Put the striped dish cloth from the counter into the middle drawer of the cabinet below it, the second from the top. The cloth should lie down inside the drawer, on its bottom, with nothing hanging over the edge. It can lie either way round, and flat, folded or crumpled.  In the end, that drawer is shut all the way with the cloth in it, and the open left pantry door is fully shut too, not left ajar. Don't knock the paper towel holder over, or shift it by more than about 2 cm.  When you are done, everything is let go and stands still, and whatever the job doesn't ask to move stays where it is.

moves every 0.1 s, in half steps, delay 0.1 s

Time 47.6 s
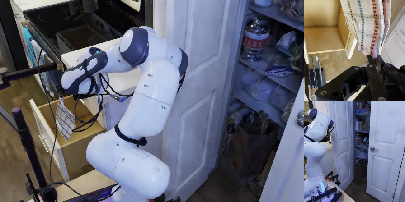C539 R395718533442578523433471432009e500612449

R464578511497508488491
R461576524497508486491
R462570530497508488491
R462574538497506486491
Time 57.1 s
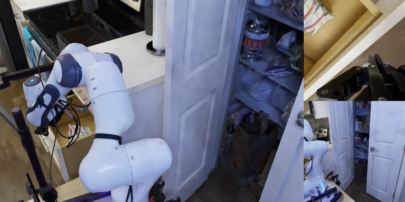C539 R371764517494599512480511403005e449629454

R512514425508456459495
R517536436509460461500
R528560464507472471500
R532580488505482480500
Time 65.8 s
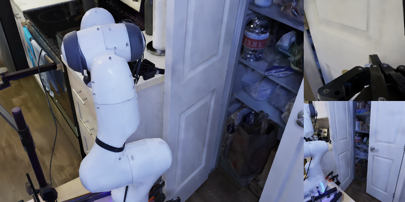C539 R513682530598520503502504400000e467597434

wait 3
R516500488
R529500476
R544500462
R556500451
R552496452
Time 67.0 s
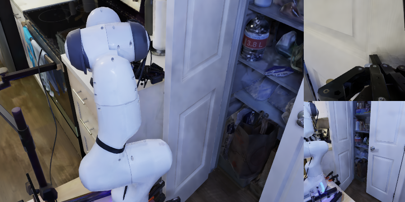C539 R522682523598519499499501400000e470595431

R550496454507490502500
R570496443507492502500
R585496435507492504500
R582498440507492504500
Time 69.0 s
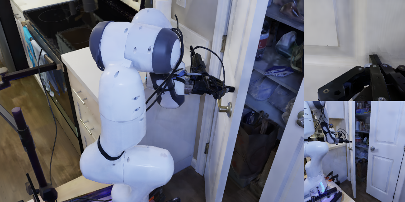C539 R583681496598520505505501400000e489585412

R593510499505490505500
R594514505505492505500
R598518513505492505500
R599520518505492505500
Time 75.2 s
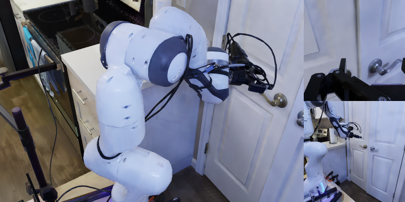C539 R612664489596523512512505401088e493584402

R505502503
R505502503
R505502503
R505502503
R505500503
R505498503
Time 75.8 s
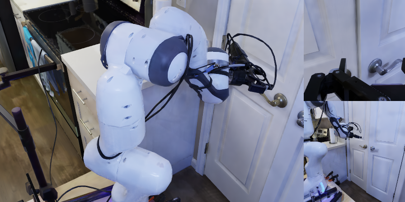C539 R612665489596523512512504401088e493584403

hold
hold
hold
hold
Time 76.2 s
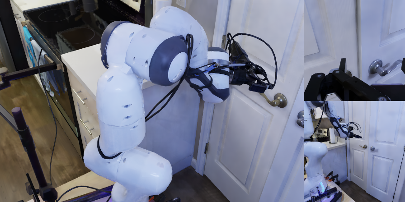C539 R612664490597523512512504401088e494584403

hold
hold
hold
hold
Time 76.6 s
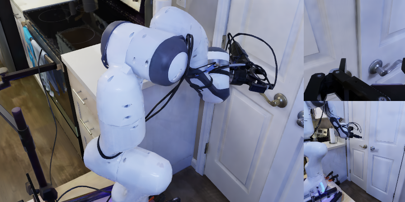C539 R613664490597523512511505401088e494584403

hold
hold
hold
hold
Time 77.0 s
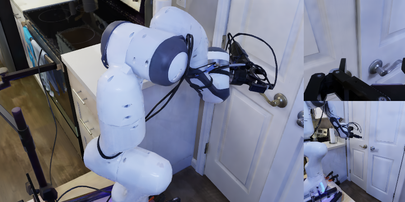C539 R613664490597523512511505401088e494584403

hold
hold
hold
hold
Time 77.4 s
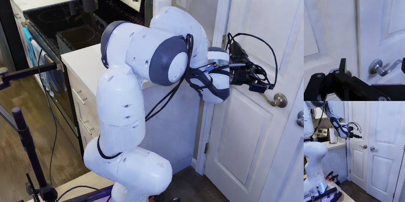C539 R613664490597523512511505401088e494584403

done
